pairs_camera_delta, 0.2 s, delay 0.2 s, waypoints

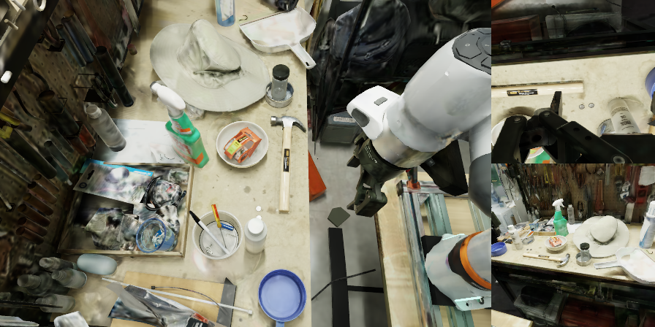R 204 45 607, -11 45 89, -15 88 -46, 88. Camera 790, -1 -45 -89

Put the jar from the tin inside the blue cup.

position x=-18 y=-58 z=+37 rotation rx=+0.8 ry=-0.1 rz=+0.0
